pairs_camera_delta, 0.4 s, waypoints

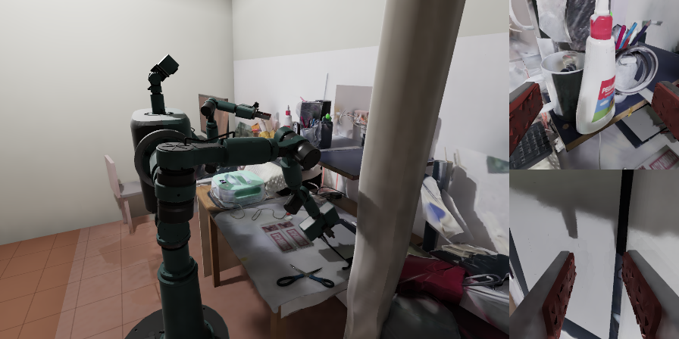R 309 284 1096, 49 73 48, -79 60 -12, 27. L 63 -255 1267, 97 24 -5, -13 34 -93, 66. Camera 680, 0 -94 -34

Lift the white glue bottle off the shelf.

R: position x=-7 y=-22 z=-11 rotation rx=-0.2 ry=+0.1 rz=-0.9 grip=-1 | L: position x=+0 y=+2 z=+1 rotation rx=+0.3 ry=-0.7 rz=+0.3 grip=-2
